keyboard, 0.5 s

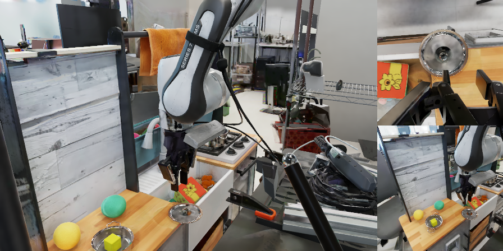R -24 416 725, 3 100 0, -56 2 -83, 41. Camera 638, 0 32 95, 100 0 0

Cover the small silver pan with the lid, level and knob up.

> d12 w11 x1
